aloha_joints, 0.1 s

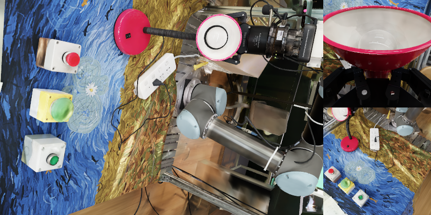R joints -52 -105 99 -87 -79 -61, 372 -210 242, 19 6 -98, 19 -98 -2, 52. Camera 1089 -106 623, -81 15 -56, -58 -19 79
[-0.905, -1.841, 1.722, -1.510, -1.371, -1.068, 0.63]

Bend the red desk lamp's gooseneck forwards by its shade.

[-0.864, -1.809, 1.689, -1.497, -1.406, -1.038, 0.14]
